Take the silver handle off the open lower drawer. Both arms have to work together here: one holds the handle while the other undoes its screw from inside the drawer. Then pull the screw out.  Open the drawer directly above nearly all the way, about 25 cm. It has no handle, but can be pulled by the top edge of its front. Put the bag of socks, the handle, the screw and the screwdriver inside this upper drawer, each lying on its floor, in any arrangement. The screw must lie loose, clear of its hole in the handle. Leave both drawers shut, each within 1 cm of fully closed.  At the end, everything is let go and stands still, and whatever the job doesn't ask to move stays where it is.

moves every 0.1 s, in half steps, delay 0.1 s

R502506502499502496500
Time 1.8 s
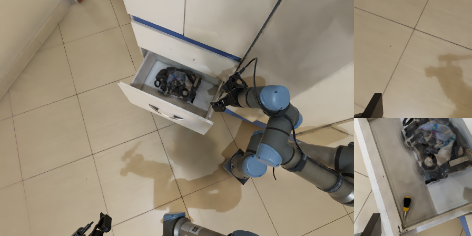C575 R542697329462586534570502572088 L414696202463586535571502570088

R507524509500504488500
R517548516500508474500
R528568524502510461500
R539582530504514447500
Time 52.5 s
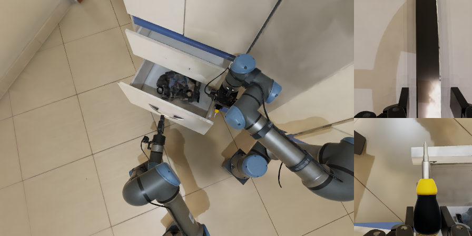C575 R549721326492598483410500543027 L474774329514501599500400500041

L501500504500500500460
L500500502500500500460
L500500500500500500461
L500500500500500500476
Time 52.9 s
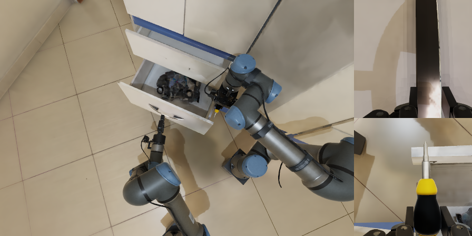C575 R549721326492598483410500543027 L474774329514500599500400500017

L500502500500500500491
hold
hold
hold
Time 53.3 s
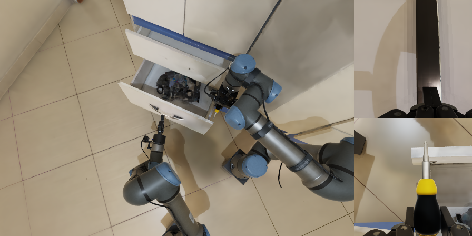C575 R549721326492598483410500543027 L474774329514500599500400500001

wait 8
L500500500500500500540
L500500500500500500540
L500500500500500500539
L500500500500500500527
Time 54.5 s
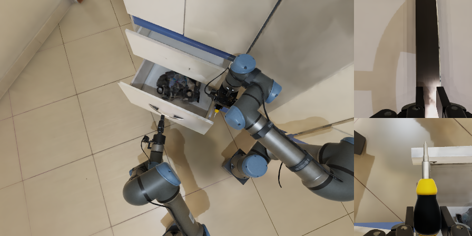C575 R549721326492598483410500543027 L474774329514500599500400500020

L500500500500500500515
hold
hold
hold
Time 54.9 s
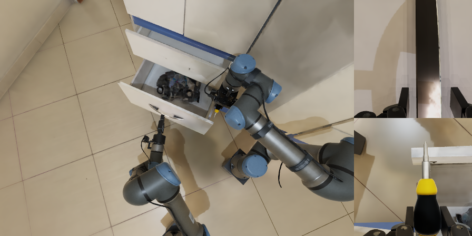C575 R549721326492598483410500543027 L474774330514500599500400500041

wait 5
L503500504
L503500508
L506500509
L503502508
L505502507
L503502508
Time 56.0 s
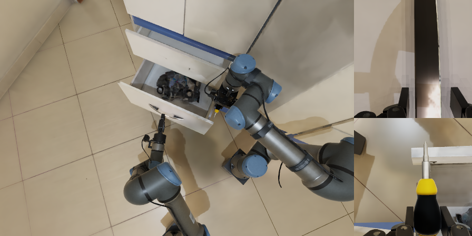C575 R549721326492598483410500543027 L475774331514500599501400500041

L503502506
L503502504
L503502504
L503502506
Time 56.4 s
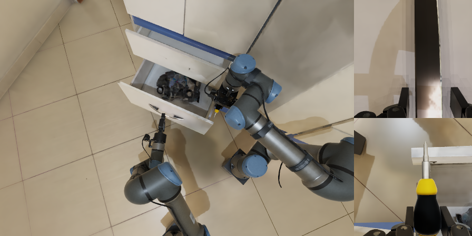C575 R549721326492598483410500543027 L476774332514500599501400500041

L503502506
L503502506
L503502506
L503502506
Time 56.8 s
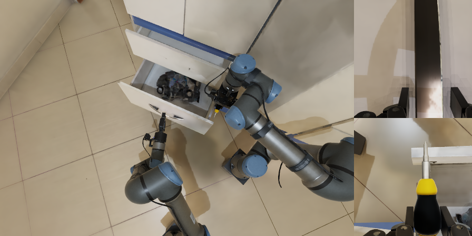C575 R549721326492598483410500543027 L476774333514500599501400500041

L503502506
L503502504
L503502504
L503502504
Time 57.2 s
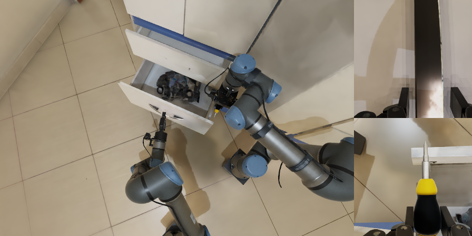C575 R549721326492598483410500543027 L477774334514500599501400500041

L501500504500500498460
L500502502500500498460
L500502500500500500461
L500502500500500500476
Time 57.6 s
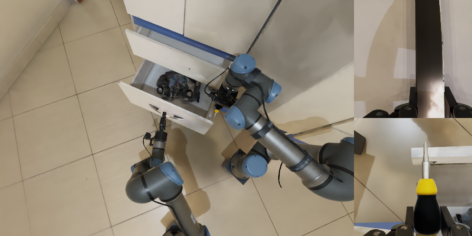C575 R549721326492598483410500543027 L477774334514500599500400500023

L500500500500500500478
L500500500500500500478
L500500500500500500478
hold
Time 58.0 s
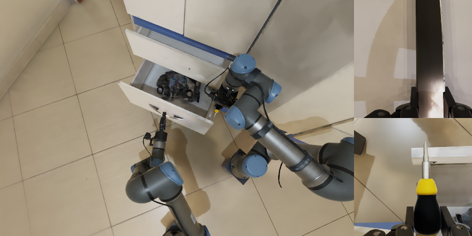C575 R549721326492598483410500543027 L477774334514500599500400500023

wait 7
L497500496
L497500494
L496500490
L497500492
L497500492
L497500494
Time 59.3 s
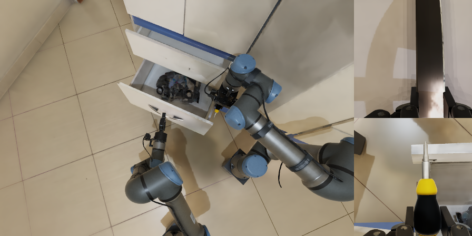C575 R549721326492598483410500543027 L476774333514500599500400500023

L497500494
L497500494
L497500494
L497500494
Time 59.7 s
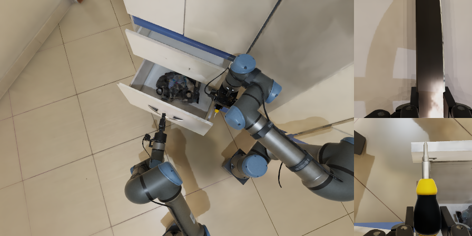C575 R549721326492598483410500543027 L476774332514500599500400500023

L497500494
L497500494
L497500494
L497500494
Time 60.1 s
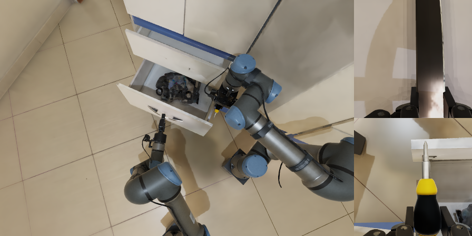C575 R549721326492598483410500543027 L476774331514500599500400500023

L497500494
L497500494
L497500496
hold
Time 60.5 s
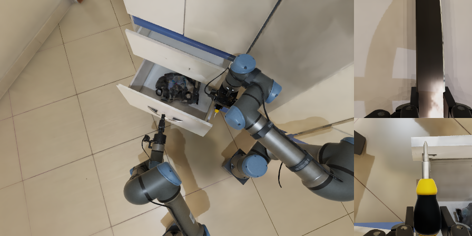C575 R549721326492598483410500543027 L475774330514500599500400500023

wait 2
R485512510
R447542535
R397588567499500496490
R356636586
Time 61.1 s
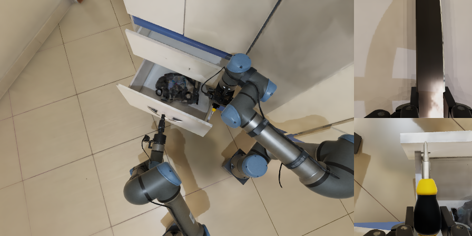C575 R541728332492598483410500543027 L475774330514500599500400500023

R338674590497500494490
R338694578497500494490
R359698559497500494490
R391670540
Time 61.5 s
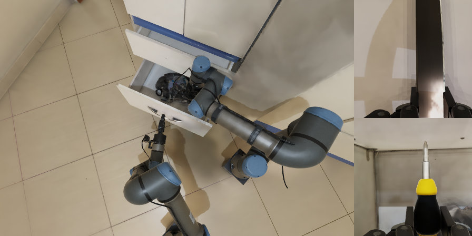C575 R512761346496598481410504543027 L475774330514500599500400500023

R434616521
R473554506
R494514501
hold
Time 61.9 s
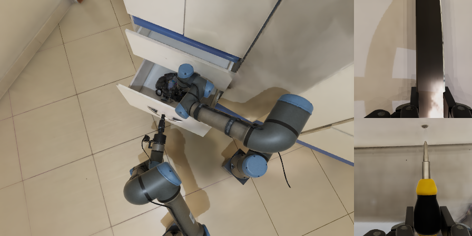C575 R504775349496598481410505543027 L475774330514500599500400500023

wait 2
R497502494496500501490
R496504490492500501490
R494504489490500504490
R496502490492500503490
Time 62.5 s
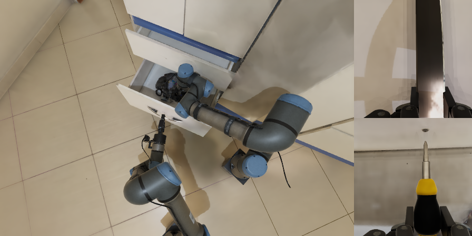C575 R503776348496598478410505543027 L475774330514500599500400500023

R497502492494500503490
R497502496
R497502496
R497500494
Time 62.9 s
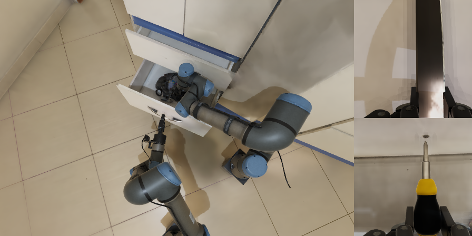C575 R503776347494597475410506543027 L475774330514500599500400500023

R497500494
R497498494
R497498494
R497498492
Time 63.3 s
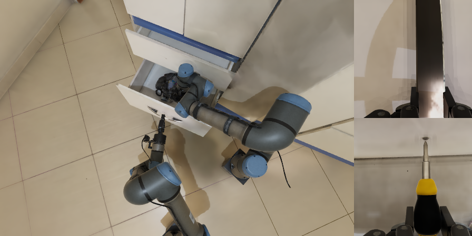C575 R503776346494597475410506543027 L475774330514500599500400500023

R497498494
R497498494
R497500494
R497502494
R497504494
R499502494
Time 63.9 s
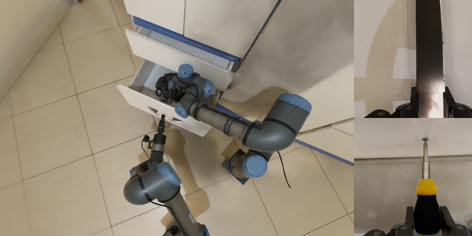C575 R502776346494597476410505543027 L475774330514500599500400500023

R499504494
R499506494
R497506496
R497502496
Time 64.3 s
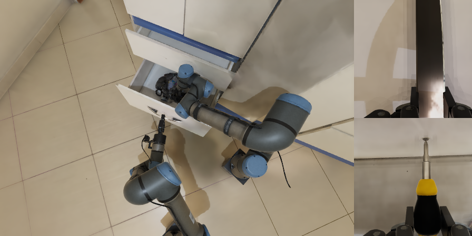C575 R503777346494597476410505543027 L475774330514500599500400500023

R497498496
R497496496
R497496496
R497496496
